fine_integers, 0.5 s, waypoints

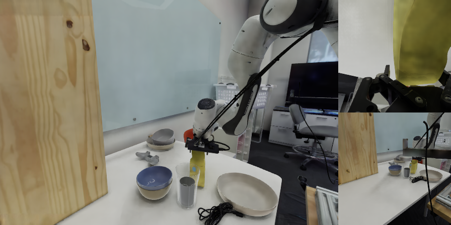R 561 -167 91, 30 -41 -86, 86 51 6, 87. Camera 185 522 463, 64 -75 -19, -76 -65 0
56063,-16723,9068,13296,22793,-2850,8680

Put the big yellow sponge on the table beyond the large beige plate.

55446,-15753,13125,13300,22793,-2844,8680
